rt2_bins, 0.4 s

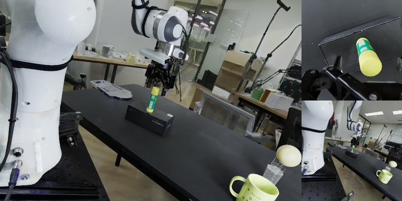R 488 212 171, 0 1 -100, -22 98 0, 84. Camera -47 -442 430, 59 73 -34, 81 -52 27

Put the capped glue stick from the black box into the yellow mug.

0 128 128 129 128 127 128 13
